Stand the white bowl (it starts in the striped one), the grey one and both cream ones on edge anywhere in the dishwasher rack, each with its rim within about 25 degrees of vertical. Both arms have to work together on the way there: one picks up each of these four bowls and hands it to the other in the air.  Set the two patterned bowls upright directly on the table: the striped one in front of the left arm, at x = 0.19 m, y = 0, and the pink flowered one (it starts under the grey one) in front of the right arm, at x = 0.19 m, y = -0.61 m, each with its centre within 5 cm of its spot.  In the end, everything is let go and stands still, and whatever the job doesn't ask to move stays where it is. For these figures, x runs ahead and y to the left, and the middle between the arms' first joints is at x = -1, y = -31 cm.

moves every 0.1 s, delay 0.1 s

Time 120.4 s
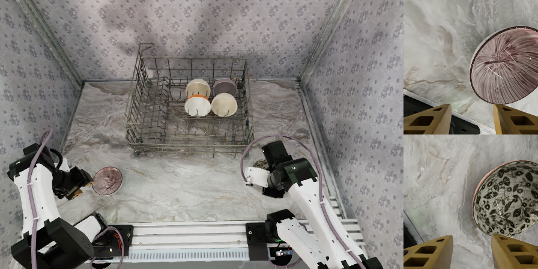C559 R561696313504598519521481596033 L401696310515598513572480567034

hold
hold
hold
hold
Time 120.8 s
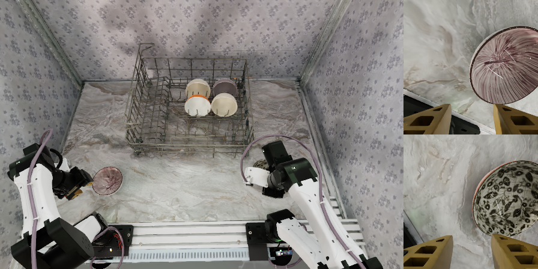C559 R561696313504598519521481596033 L401696310515598513572480567034

hold
hold
hold
hold
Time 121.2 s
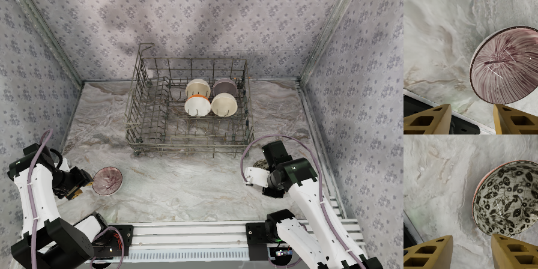C559 R561696313504598519521481596033 L401696310515598513572480567034

done
